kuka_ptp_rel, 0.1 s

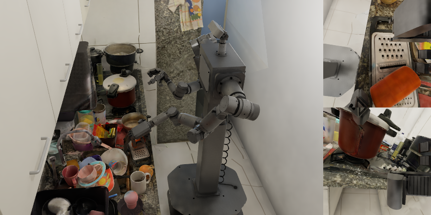R joints -111 104 -142 105 52 117 129, 361 -431 189, 94 -1 -33, 11 95 29, 124, tips -61 -28 152, -103 -170 146, -79 -190 142, -5 -90 64. L joints -111 -114 -43 47 -112 63 -79, 471 91 41, -29 -12 -95, 73 62 -30, 123, tips -62 50 146, -91 186 128, -71 214 122, -11 105 32. Camera 497 1560 1316, -9 -82 -56, -99 11 0

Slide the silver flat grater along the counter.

L: PTP_REL {A1 0.28, A2 0.25, A3 0.37, A4 0.05, A5 0.42, A6 0.12, A7 -0.71}
L: GRIP(123.7)
